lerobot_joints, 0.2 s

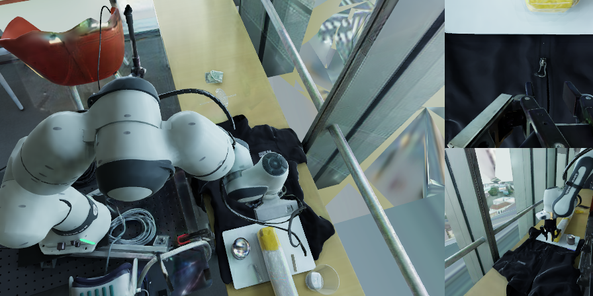R joints -10 40 4 -118 -7 159 -90, 572 -52 96, 0 0 -100, -100 0 0, 34. Camera 361 -319 1133, 11 44 -89, 97 -25 0
{"j1.pos": -9.7, "j2.pos": 40.3, "j3.pos": 4.0, "j4.pos": -117.5, "j5.pos": -7.1, "j6.pos": 159.0, "j7.pos": -89.9, "grip.pos": 41}

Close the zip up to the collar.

{"j1.pos": -9.5, "j2.pos": 46.1, "j3.pos": 3.6, "j4.pos": -114.2, "j5.pos": -7.5, "j6.pos": 161.5, "j7.pos": -89.9, "grip.pos": 40}
